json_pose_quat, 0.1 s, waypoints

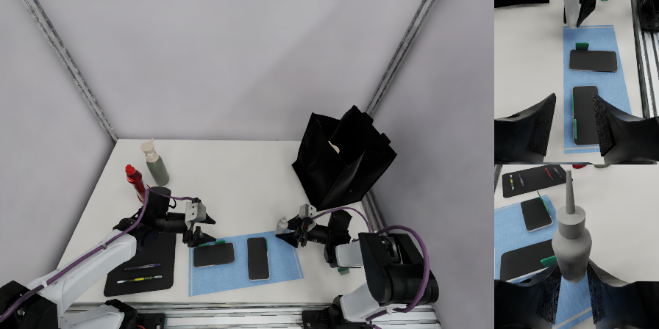R 263 -154 80, 29 95 -10, 96 -29 -5, 34. L 239 67 149, 9 -93 -34, -100 -9 1, 49. Camera -49 -19 842, 62 -3 -79, -2 -100 2
{"right": {"position": [0.263, -0.154, 0.080], "rotation": [0.414, -0.606, -0.427, -0.528], "gripper": 0.034}, "left": {"position": [0.239, 0.067, 0.149], "rotation": [0.387, 0.608, -0.550, 0.421], "gripper": 0.049}}

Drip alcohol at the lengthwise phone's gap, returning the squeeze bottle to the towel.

{"right": {"position": [0.252, -0.157, 0.099], "rotation": [0.450, -0.692, -0.329, -0.458], "gripper": 0.000}, "left": {"position": [0.238, 0.067, 0.149], "rotation": [0.391, 0.604, -0.555, 0.418], "gripper": 0.051}}
